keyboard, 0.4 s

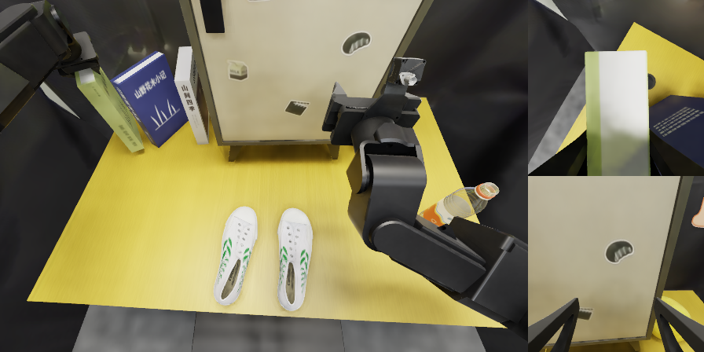R 158 259 308, 5 7 100, 100 1 -5, 75. L -449 395 533, -19 91 38, 89 0 45, 38. Base. Camera 651, 1 87 50, 100 -1 0

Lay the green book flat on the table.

L> r6 w3 i1 x38
